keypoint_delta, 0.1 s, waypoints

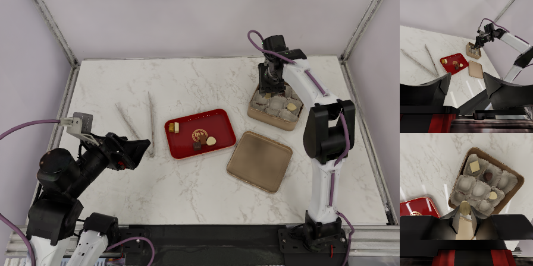R 215 843 649, 0 89 45, 100 -1 2, 27. L -185 643 354, 51 13 85, 77 -50 -39, 87. Camera 955, -2 86 50, 100 3 0

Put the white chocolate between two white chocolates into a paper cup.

R526504509507495507478496510 L500500499500500500501501500
